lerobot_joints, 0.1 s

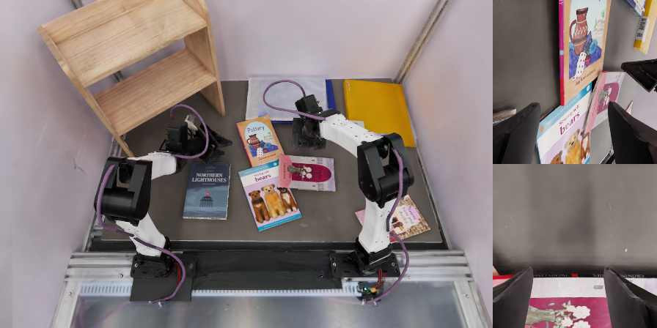R joints 22 111 80 -34 11 23, 405 -165 52, 44 -3 -90, -6 -100 0, 60. L joints -9 99 46 18 32 -55, 386 127 83, 58 -64 -50, 16 -52 84, 56. Camera -166 12 954, 48 4 -87, 0 -100 -4
{"right_j1.pos": 21.7, "right_j2.pos": 110.7, "right_j3.pos": 79.7, "right_j4.pos": -34.1, "right_j5.pos": 11.4, "right_j6.pos": 22.9, "right_grip.pos": 67, "left_j1.pos": -9.1, "left_j2.pos": 98.9, "left_j3.pos": 45.8, "left_j4.pos": 17.8, "left_j5.pos": 32.4, "left_j6.pos": -55.3, "left_grip.pos": 63}

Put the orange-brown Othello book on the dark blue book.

{"right_j1.pos": 21.7, "right_j2.pos": 110.4, "right_j3.pos": 81.2, "right_j4.pos": -35.9, "right_j5.pos": 12.8, "right_j6.pos": 23.3, "right_grip.pos": 67, "left_j1.pos": -8.1, "left_j2.pos": 103.9, "left_j3.pos": 44.4, "left_j4.pos": 31.1, "left_j5.pos": 38.3, "left_j6.pos": -70.4, "left_grip.pos": 56}
